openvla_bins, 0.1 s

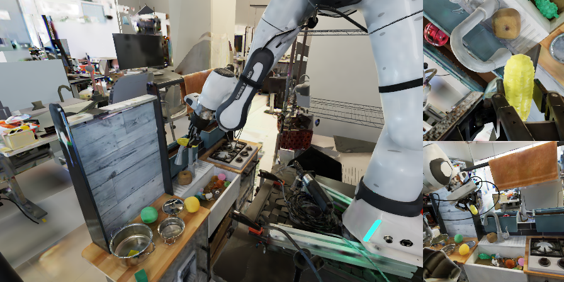R -93 5 904, -40 67 63, 12 72 -69, 34. Camera 669, 0 -90 -44

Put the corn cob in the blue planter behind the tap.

128 128 128 129 128 128 1
